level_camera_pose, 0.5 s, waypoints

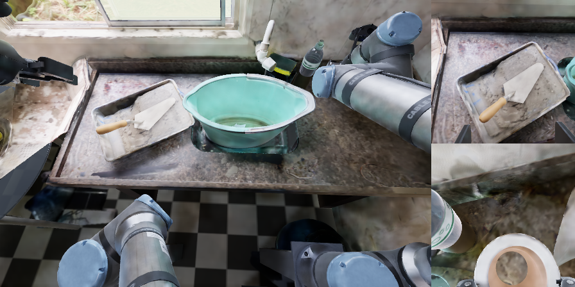R 446 592 558, 12 91 40, 96 -1 -27, 63. L -362 341 324, 4 88 47, 100 -3 -2, 87. Camera 743, -2 90 44, 100 3 0
R612648390512591540596499473063 L410585331504588547600497498087

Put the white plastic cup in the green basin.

R612638390511591541596500474064
